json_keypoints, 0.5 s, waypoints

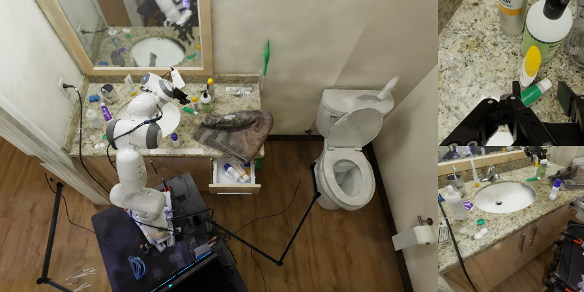R 455 515 139, 58 -2 -82, -2 -100 1, 46. Camera 160 -505 1518, 21 41 -89, 89 -45 0
{"arm": {"points": [385.4, 516.9, 237.0, 455.3, 547.6, 138.8, 453.9, 481.5, 139.3]}}

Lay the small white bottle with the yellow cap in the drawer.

{"arm": {"points": [434.0, 515.5, 165.8, 503.7, 547.0, 67.6, 501.9, 481.0, 67.3]}}
